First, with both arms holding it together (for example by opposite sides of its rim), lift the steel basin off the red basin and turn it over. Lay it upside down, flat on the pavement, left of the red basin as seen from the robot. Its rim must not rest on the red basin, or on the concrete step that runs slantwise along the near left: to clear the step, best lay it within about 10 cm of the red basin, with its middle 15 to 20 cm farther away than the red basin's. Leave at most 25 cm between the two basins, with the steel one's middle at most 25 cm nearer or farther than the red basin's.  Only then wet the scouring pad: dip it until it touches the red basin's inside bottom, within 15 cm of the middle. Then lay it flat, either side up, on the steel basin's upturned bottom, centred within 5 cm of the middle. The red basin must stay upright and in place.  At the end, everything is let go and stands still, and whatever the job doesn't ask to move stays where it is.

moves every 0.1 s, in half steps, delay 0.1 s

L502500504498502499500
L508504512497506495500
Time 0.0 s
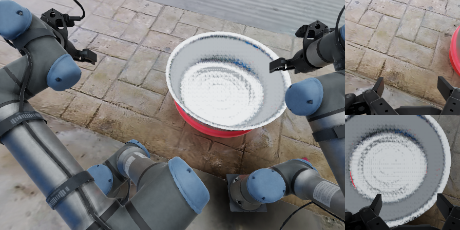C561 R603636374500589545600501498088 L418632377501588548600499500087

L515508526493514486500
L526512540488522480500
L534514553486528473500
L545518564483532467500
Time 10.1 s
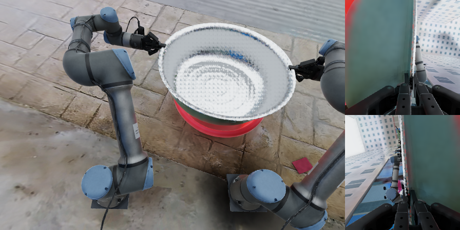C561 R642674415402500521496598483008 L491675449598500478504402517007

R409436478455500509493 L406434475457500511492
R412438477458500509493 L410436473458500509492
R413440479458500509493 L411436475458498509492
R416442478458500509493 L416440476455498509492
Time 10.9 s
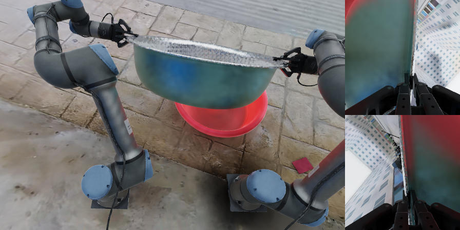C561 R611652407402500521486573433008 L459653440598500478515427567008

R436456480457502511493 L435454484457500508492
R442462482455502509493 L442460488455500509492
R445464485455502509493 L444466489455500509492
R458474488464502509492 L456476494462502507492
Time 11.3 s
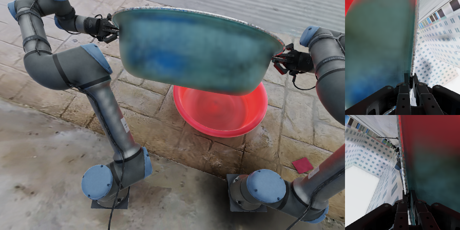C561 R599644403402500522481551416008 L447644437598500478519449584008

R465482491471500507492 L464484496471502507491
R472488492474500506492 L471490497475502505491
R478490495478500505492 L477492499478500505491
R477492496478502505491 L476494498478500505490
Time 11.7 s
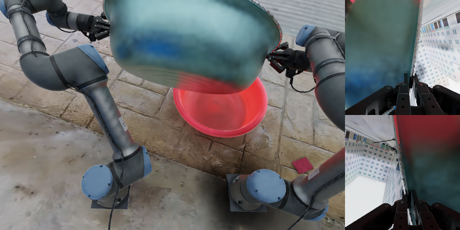C561 R593641402402500522480535408010 L442641436597500477521465591009

R474494496476502506490 L473496498475500505490
R468494494471502507490 L469496497471500507490
R470498495471500507490 L469500500469500505490
R469502497471500507490 L467504498469500505490
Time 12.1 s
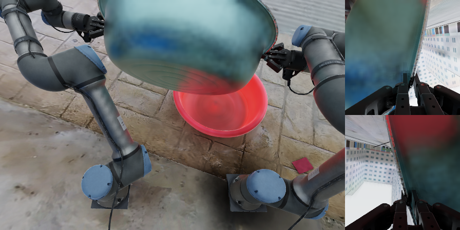C561 R588640400403500523478517404012 L436639436597500477523483596012

R467504498471500507490 L467506498469500505490
R469510500474500506490 L467510498472500505490
R472514502475500505490 L469514500475500505490
R473516501478500505490 L470518498478500505490
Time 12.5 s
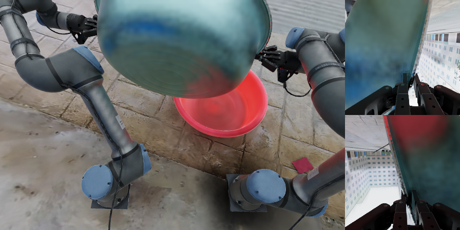C561 R582640400403500522478499403012 L431640435597500477523501597012

R475518502478500505490 L470518498478500505490
R475520505480500504490 L472520499480498504490
R476522506482500503490 L473522501482498503490
R476524506483500504490 L473522498483498504490
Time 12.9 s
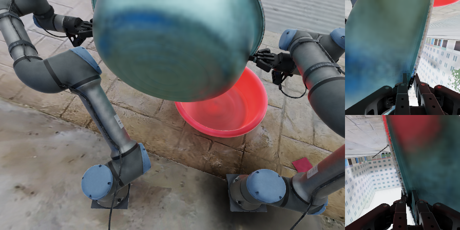C561 R577643400402500522478486403013 L426643435597500477522514596013

R476524506483498504490 L473522498483498504490
R476524506483498504490 L473524498483498504490
R480518504486498504490 L477520499486498501490
R480520504486500504490 L477522499486500501490
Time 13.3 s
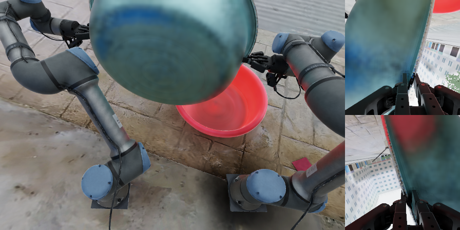C561 R573647401402500521479476405013 L421647435598500479521524595013

R479520506489500504490 L477524499487498500490
R478524507487500502490 L474526499486498501490
R479522509489498504490 L476526498487498502490
R479524509486498504490 L476524498487498502490
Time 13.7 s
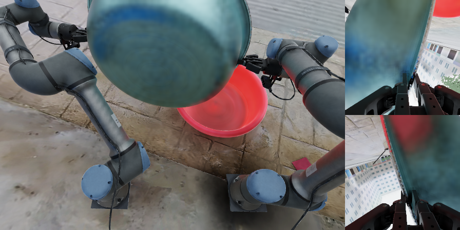C561 R569651402402500521480469407013 L417651434598500479520532593013

R478524507486500504490 L476526498487498502490
R478524507487500502490 L474526499487498500490
R484520507490500502490 L482520500489500501490
R485520508492498504490 L482520500490498499490
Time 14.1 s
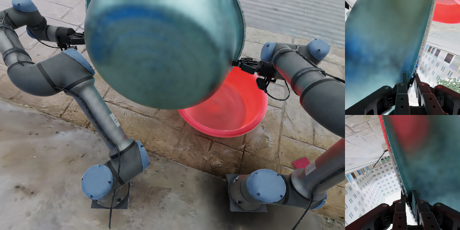C561 R565655403402500520482461410014 L413655434598500480518538590014

R484522507492500504490 L480520499489498501490
R479524509490500502490 L476528498489498501490
R479524509490500502490 L477528499489498501490
R480526512489500504490 L477528499490498499490
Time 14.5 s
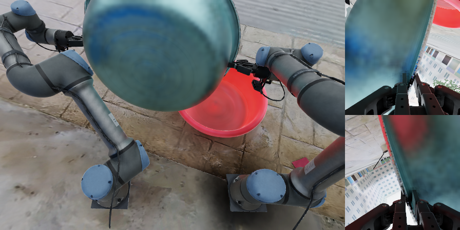C561 R562659404402499519483456412014 L409659434598499481517544588014

R479526509489500504490 L477526499488498498490
R479526509489500504490 L477526499487498500490
R481526510489498504490 L477524499489498501490
R481526510489500504490 L477524499489496501490
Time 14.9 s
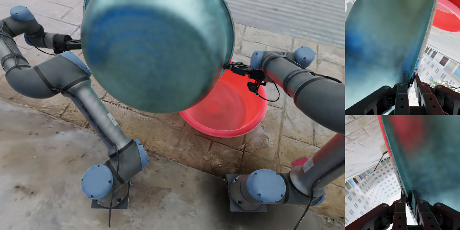C561 R558663406402498519485451414014 L405663434598498483516550585014

R480526512489500504490 L477526499490496499490
R480526512489502504490 L477526499488496498490
R480526512489500504490 L479528500488498498490
R480526512489500504490 L479528500488498498490
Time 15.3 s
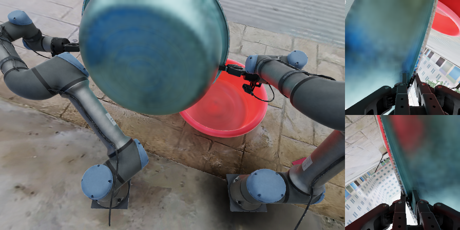C561 R554667407402497519486445418014 L401667433599497485514555582014

R480526512492500504490 L477526499490498499490
R480526512490500505490 L477524499490496499490
R481524510492500504490 L479524500490496499490
R480524512489502504490 L477524502488496498490
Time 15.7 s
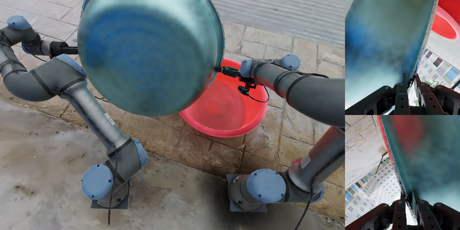C561 R551672409402496518488440421014 L397671433599496487513560579014

R480524512490502505490 L477526502487496497490
R478524513489504507490 L477524502487496497490
R480526512489502507490 L477524502487494497490
R478526513488504505490 L477524502487494497490
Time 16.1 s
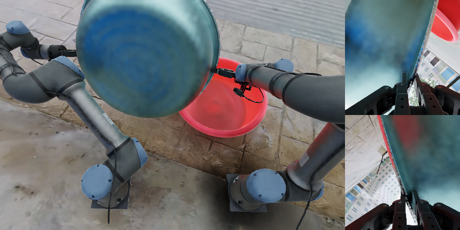C561 R547676411402494520489435425014 L393676434599494490511565575014

R478526513488502505490 L477524502487494497490
R478524513490502505490 L477526502488496498490
R485518508493502505490 L485520503491498498490
R484518510492504506490 L483518504491496498490
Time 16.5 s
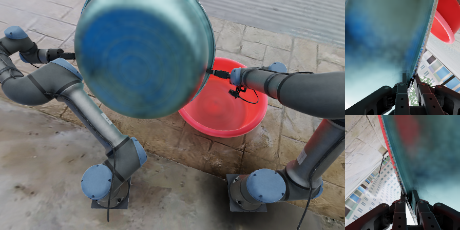C561 R543680412403492521490430429014 L389680434600493494510570570014

R482518511489506507490 L480518504488494495490
R477522515488506508490 L476522506485492495490
R477522515488506508490 L476522506485492495490
R477522515488506508490 L476522506485492495490
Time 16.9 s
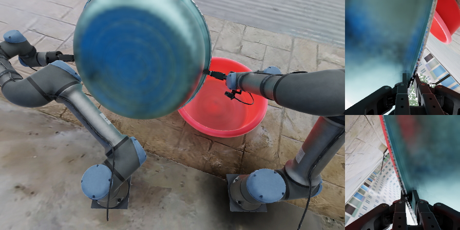C561 R540683414404489525491425434014 L386683435600490498509575566013

R480520512489504507490 L478520505487494497490
R481518513489506507490 L479520506485492495490
R479518516488508508490 L475518508485492495490
R477520517485510508490 L474520509484490494490
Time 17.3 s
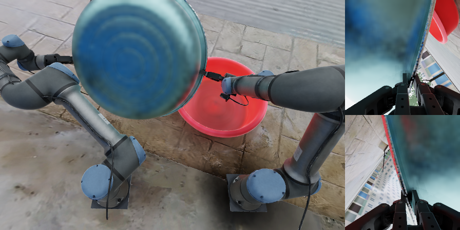C561 R536686416405487529493420440013 L382686436599489504507580560013

R476520516485510508490 L474522509484490494490
R480518514488508508490 L478518507485490495490
R480516514488510508490 L477518509484490494490
R479518516487512510490 L475518511484490494490
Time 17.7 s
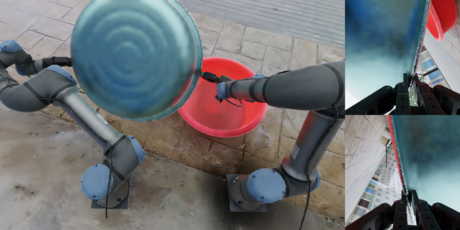C561 R532689419408485536494415448011 L377689438598486511506585553011

R477518517485514508490 L473520514484488494490
R477518517485512508491 L473518514483488496490
R484512513489508507493 L479514509487492497492
R484514513489508507493 L479514509487492497493
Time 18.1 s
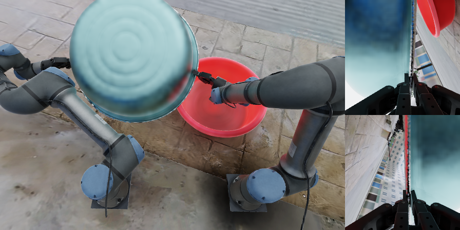C561 R528692422412484544495410456007 L373692440597485519505590544007

R483514517488512505493 L478516510487490497493
R479516519484514507493 L473516514483488496493
R479516519484514507493 L473518514483488496493
R487510512489508507493 L481512510488492498493
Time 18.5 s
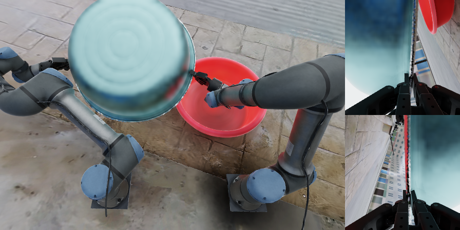C561 R524695425416484551495407464007 L369694442595485526504593536007

R486512514490510505493 L481514510488492498493
R484514515488510505493 L478516510487492500493
R479516519485514505493 L471516515483490499493
R479518519485512505493 L473518516483490499493
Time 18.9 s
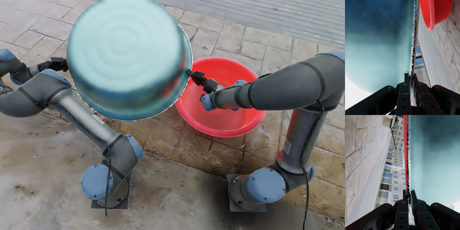C561 R521697427420486558497404472007 L365697444594487533503596528007

R484512515489510504493 L477512512488492498493
R484514515489508504493 L478516510487492500493
R483512517487510502493 L477518512487492500493
R479514522486512504493 L473518516484492500493
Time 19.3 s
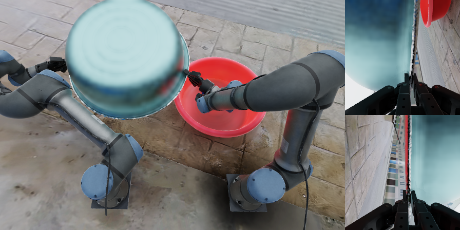C561 R517699429424489563498402480007 L362699447592490538503598520007

R478516520485512503493 L473512516486492501493
R480512520486510504493 L474516515486492501493
R480514517486510504493 L474518515486492501493
R480514520487510502493 L474512515486494501493
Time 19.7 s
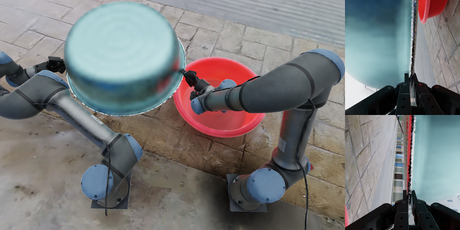C561 R513702433428494569498401489007 L357702450590494543501599511007

R479516519487510502493 L473514516486494501493
R479516522487510502493 L473516516486494501493
R479518519486510504493 L473518516486494501493
R484512515490508502493 L479514509492494501493
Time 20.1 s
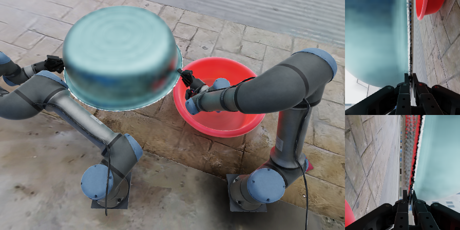C561 R509705436433499574500400498007 L353704453588499547500600502007

R486512514492508501493 L481514510492494501493
R483512517490508499493 L478516513490494502493
R479516522487510500493 L473512516487494502493
R479514522487508502493 L473512516487494502493
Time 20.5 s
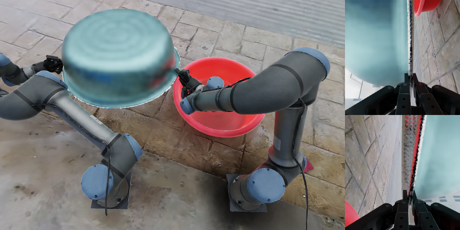C561 R506707438436504577500400505007 L349708455587503550500600495007

R479516522487510502493 L473512516487494502493
R479514519489508501493 L474512515489494501493
R482514519490510499493 L474510515490494502493
R480514520492508501493 L476512516490494502493
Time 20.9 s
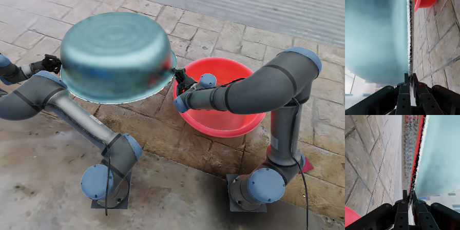C561 R502710442440510580501401513007 L345710458585508552499599487007

R480518520490510499493 L474518518490494502493
R479516522490510499493 L473514516490494502493
R479516519490508499493 L473516516490494502493
R478516520489508501493 L473518516489494501493
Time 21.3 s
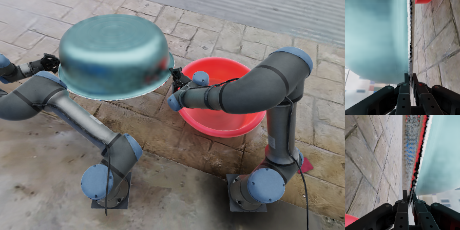C561 R498713445445516582501402519007 L341713462583512555498598481007

R483514517492508501493 L478516513492494501493
R483514517493508499493 L478518513493494502493
R481516516494508498493 L479518516493494502493
R479516519493510499493 L474514518492494504493
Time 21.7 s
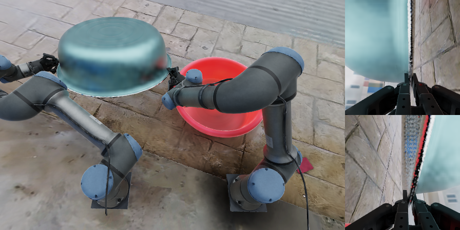C561 R494716447449521583502403525007 L337716464581516557498597475007

R479518516493510499493 L474516518492494504493
R480518517493510499493 L477520517493494502493
R480518517493510499493 L477518517493494502493
R480518517493510499493 L477520517493494502493
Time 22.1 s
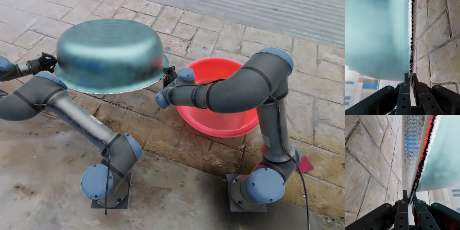C561 R490719450454525585503405530007 L333719467578521558497595470007

R486514514493508499493 L481518516493494502493
R488516508496508499493 L484520515496496502493
R486520504497508497493 L486522517496496502493
R485524503497510497493 L484524518497496503493
